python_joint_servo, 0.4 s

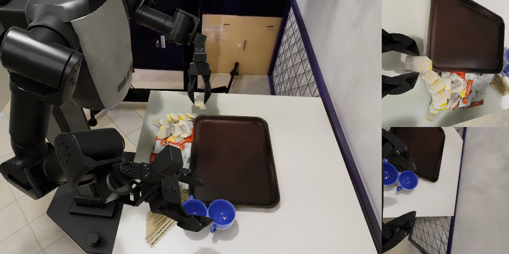R joints 19 -8 -28 -153 19 71 61, 372 -339 234, 77 22 -60, 27 -96 0, 92. L joints 17 49 -7 -124 -11 30 -67, 296 211 63, 6 -52 -85, -99 -12 0, 39. Camera 360 -681 886, -7 67 -74, 99 11 0
right.servo_j([0.331, -0.142, -0.484, -2.673, 0.334, 1.248, 1.066])
right.gripper.move(0.092)
left.servo_j([0.299, 0.863, -0.123, -2.166, -0.192, 0.529, -1.163])
left.gripper.move(0.039)

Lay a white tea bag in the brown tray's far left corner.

left.servo_j([0.352, 0.750, -0.089, -2.227, -0.226, 0.637, -1.008])
left.gripper.move(0.028)
